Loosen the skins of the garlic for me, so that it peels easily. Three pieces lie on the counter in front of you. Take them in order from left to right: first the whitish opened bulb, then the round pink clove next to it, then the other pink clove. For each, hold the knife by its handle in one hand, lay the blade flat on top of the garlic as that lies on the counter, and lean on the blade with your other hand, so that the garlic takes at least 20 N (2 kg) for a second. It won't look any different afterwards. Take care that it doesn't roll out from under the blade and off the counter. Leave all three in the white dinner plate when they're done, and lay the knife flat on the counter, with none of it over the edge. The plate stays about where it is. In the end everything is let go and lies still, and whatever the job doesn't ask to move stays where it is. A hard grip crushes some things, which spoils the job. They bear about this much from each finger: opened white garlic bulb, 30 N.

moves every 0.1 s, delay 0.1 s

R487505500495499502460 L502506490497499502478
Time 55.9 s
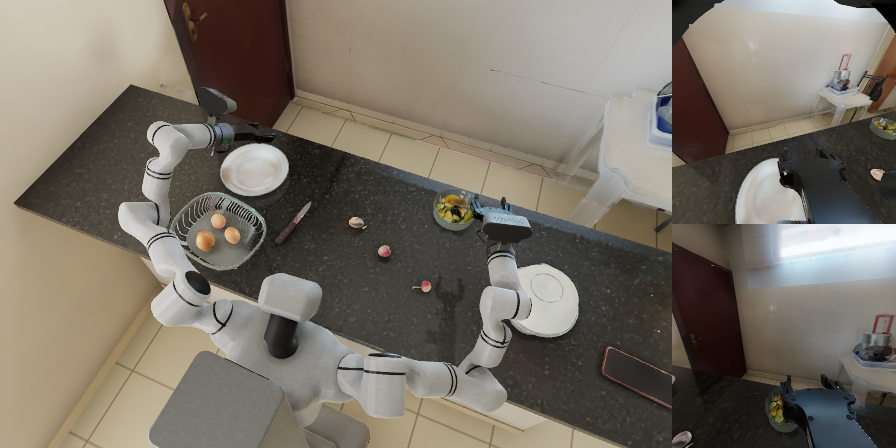C558 R598728415513526596599499487062e578751308 L450729476551558564578500437062e386723399

R474510500491497504460 L503512480495499504478
R468509501490496503460 L504514476495500505486
R469509501489497504469 L504514476495499505500
R468509501489496504481 L505514476494499505500
R469508501490496503500 L505513476494500505500
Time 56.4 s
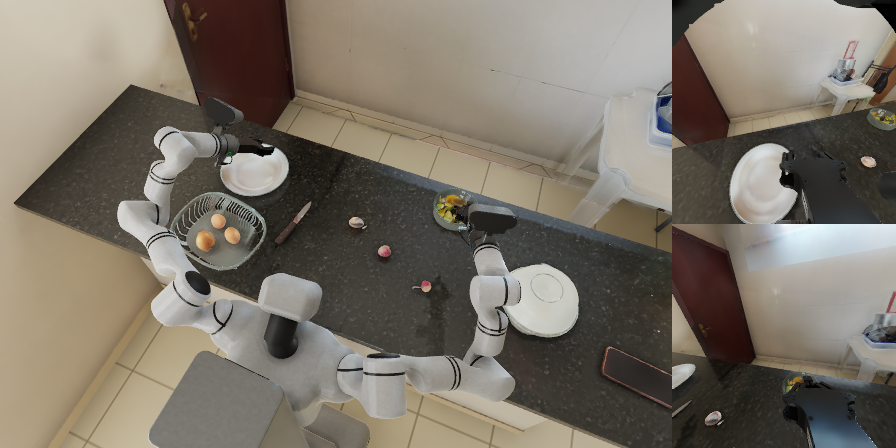C558 R585734415506543590599506490002e581744313 L451736466545567559580499440041e386722399

R469509500490496504500 L504513476495500505500
R469509500490496504500 L504514476495499505500
R469509501489497504500 L505514476494499505500
R469509501489497504500 L505513475494500505500
R469508501490496504500 L505513476495500504500
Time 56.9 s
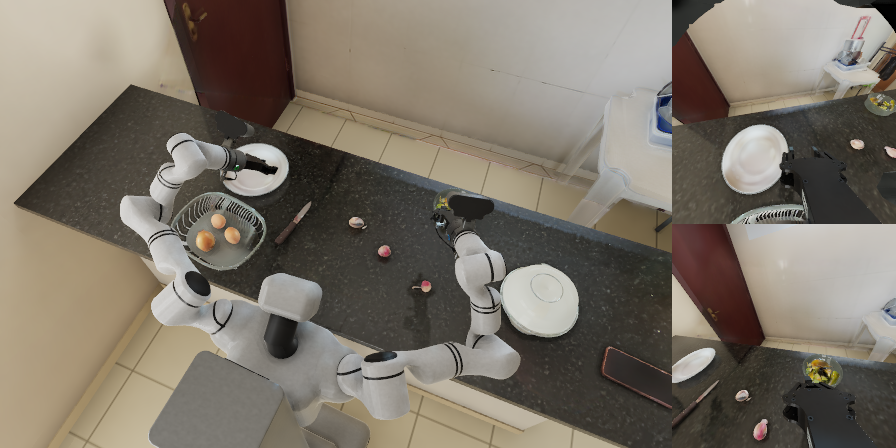C558 R569740416497560580599513494000e582735322 L453743453538577552581499442041e388719400

R469509500490496504500 L504514476495499504500
R468509500490496504500 L504515476494499505500e501489500
R468509501489496505500 L505514475494500505500e500486500
R468510501489496505500 L504511477495500504500
R467510501489496505500 L504512477495500505500
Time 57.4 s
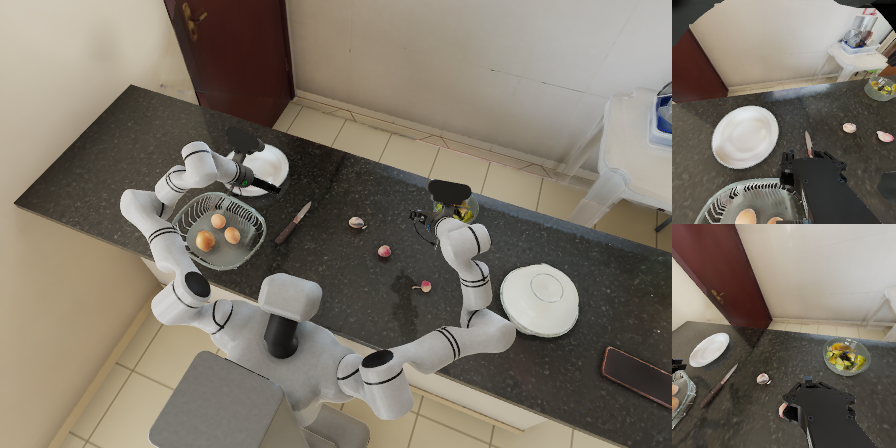C558 R553746416486573567598521497000e578728333 L455751440531584543583498444041e390715401

R466510500489496505500 L504514476495499505500
R466510500490497505500 L506513476494500504500e503486500
R467511500490496505500 L506514475494500505500e502483499
R467511500489496505500 L504511478495499504500
R479506500493498503500 L503505487498501502500
